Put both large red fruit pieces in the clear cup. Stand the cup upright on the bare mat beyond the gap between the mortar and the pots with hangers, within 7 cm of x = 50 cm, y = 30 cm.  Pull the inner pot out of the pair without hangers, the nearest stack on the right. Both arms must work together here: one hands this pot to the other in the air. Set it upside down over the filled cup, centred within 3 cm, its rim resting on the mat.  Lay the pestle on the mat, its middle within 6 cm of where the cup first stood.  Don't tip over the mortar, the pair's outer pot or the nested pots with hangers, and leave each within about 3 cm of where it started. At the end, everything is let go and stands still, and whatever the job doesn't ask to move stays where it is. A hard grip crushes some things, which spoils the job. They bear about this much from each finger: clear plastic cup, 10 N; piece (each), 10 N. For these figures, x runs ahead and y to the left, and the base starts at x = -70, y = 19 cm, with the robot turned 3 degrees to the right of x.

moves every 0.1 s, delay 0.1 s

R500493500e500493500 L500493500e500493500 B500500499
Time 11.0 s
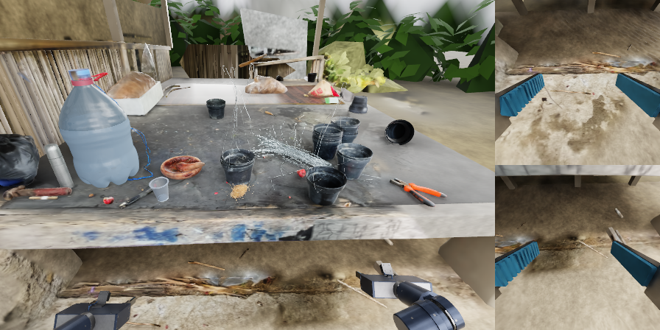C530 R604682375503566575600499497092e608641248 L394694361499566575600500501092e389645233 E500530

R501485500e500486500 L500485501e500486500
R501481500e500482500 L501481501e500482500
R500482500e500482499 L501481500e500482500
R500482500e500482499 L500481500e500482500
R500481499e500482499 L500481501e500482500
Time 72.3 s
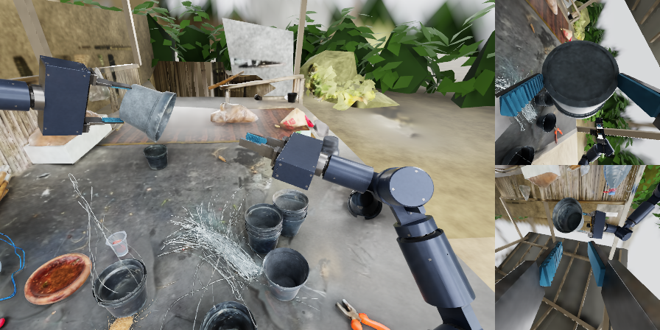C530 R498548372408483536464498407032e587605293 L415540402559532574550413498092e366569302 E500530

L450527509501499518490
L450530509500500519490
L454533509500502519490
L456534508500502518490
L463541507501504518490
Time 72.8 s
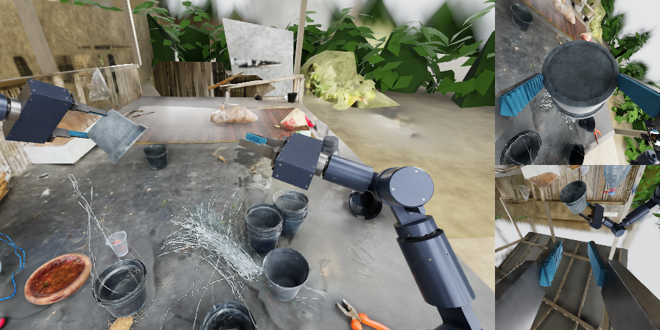C530 R497548372408483536464497407032e587605293 L389557406545550574577437495091e358565298 E500530

L469546506502507519490
L475553504501510519490
L481554503501511518490e501513499
L483556503501511518490e503516499
L484557502501511518490
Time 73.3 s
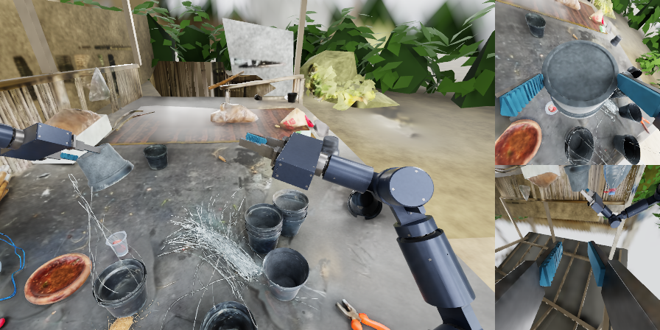C530 R497548372408483536464497407032e587605293 L376584409538563568592469477091e355570295 E500530

L487554500502509515490
L491554498502508513490
L496553494501507510490
L500550491501506507490
L501546491501505506490
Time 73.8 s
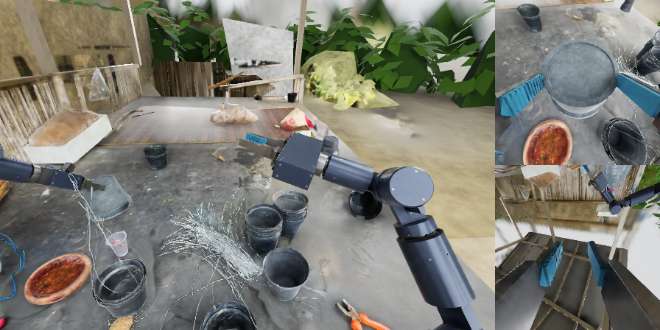C530 R498548372408483536464497407032e587605293 L373613407534569565592491461091e354581292 E500530

L500541492501504505490
L500527495501503504490
L500517497500502503490
L500507499
L500501499
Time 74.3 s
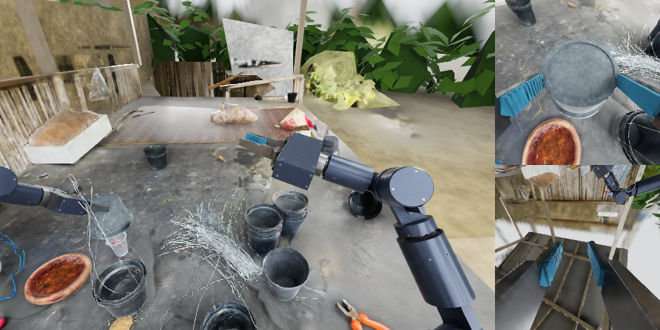C530 R497548372408483536464497407032e587605293 L373626405532570564590498457091e354589288 E500530

L500500500
hold
hold
L500504500
L500508500
L500518500
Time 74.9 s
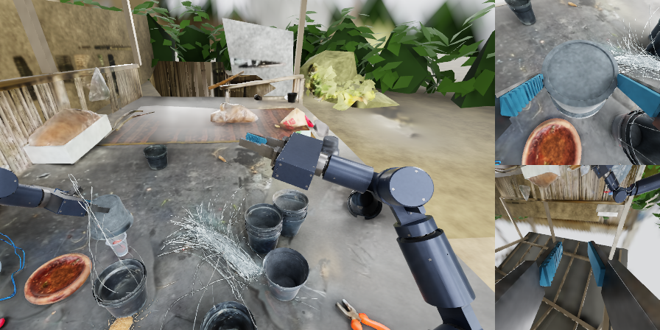C530 R497548372408483536464497407032e587605293 L373627405532570564590498457091e354590287 E500530

L501527500
L501536499500500499490
L501541500
L501543500
L501542499
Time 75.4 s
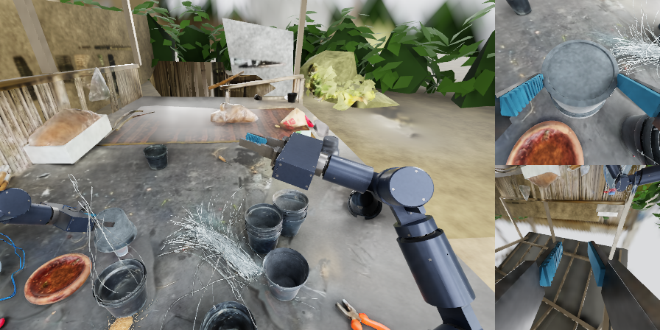C530 R497548372408483536464497407032e587605293 L373646405532570564590498457091e357596286 E500530

L501535499
L501529500
L501520500
L501514500
L500509500
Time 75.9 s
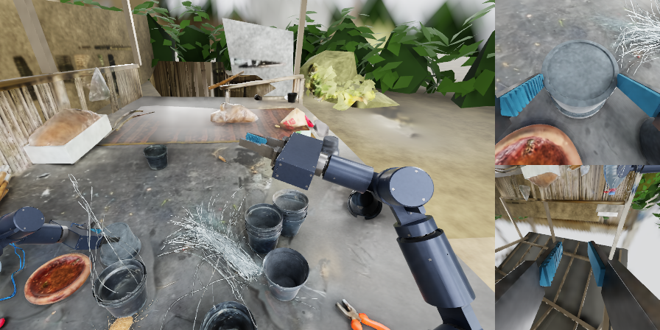C530 R497548372408483536464497407032e587605293 L373661404532570564590498457091e361599287 E500530

L500506500
L500503500
hold
hold
hold
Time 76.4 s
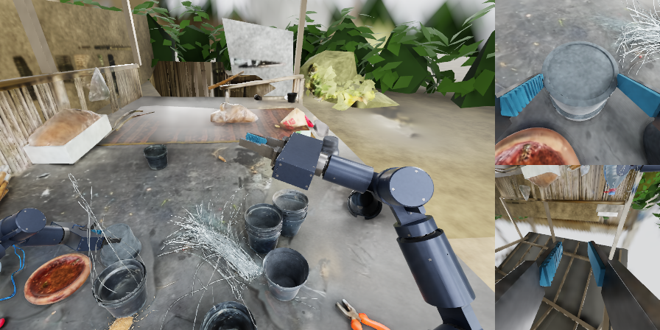C530 R498548372408483536464497407032e587605293 L373662405533569565590498457091e361599287 E500530

L500500500499500500514
hold
hold
hold
hold
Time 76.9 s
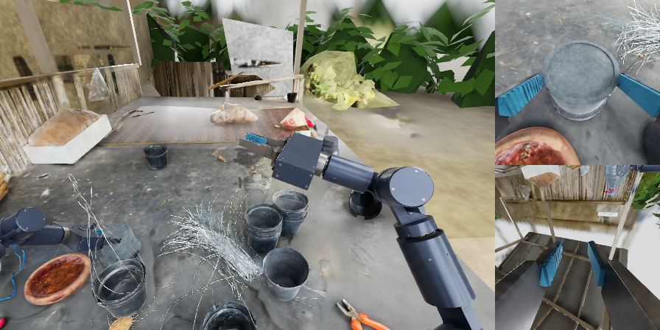C530 R498548372408483536464497407032e587605293 L373662405533570564590497457094e361599286 E500530

hold
L500497498
L499495496
L494488489
L490480482
L486477476
L486476475
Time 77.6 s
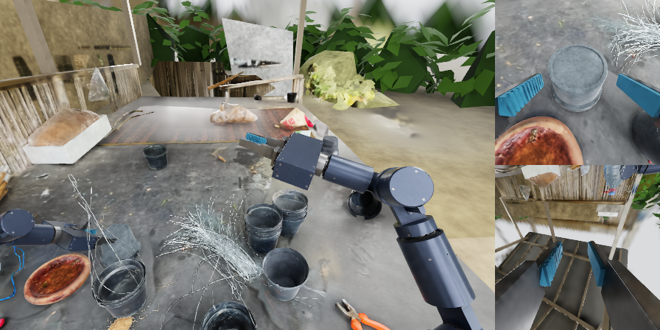C530 R498548372408483536464497407032e587605293 L370654398533570564590497456094e355601281 E500530

L490485483
L494492490
L498496496
hold
hold
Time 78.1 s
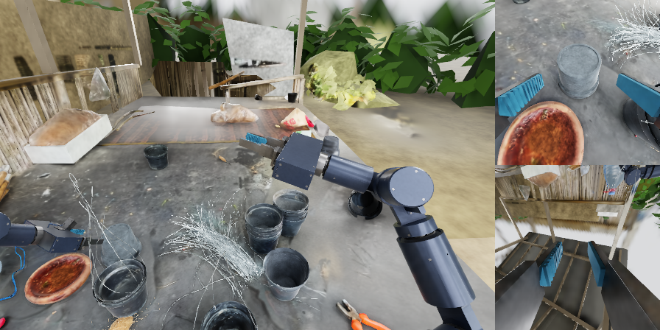C530 R497548372408483536464497407032e587605293 L367650393532570564590498456094e350602275 E500530

hold
hold
hold
hold
hold
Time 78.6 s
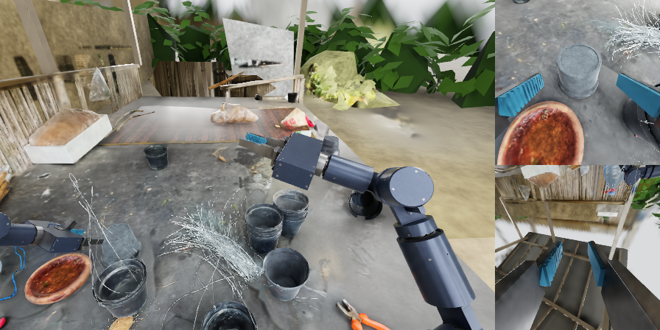C530 R497548372408483536464497407032e587605293 L367650393532570564590498456094e350602275 E500530

hold
hold
hold
hold
hold
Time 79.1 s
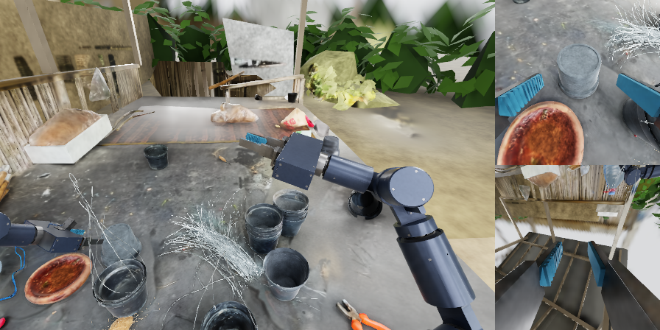C530 R498548372408483536464497407032e587605293 L367650393532570564590498456094e350602275 E500530

hold
hold
hold
hold
hold
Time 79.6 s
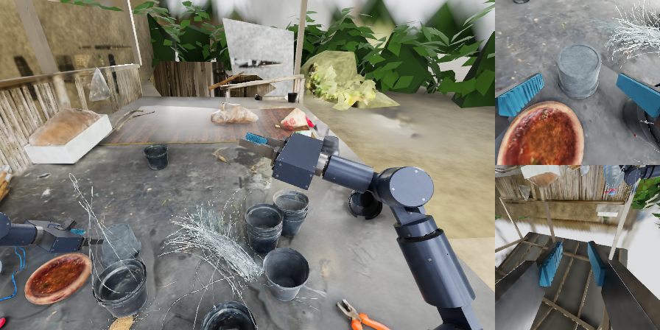C530 R497548372408483536464497407032e587605293 L367650393532570564590498456094e350602275 E500530

done
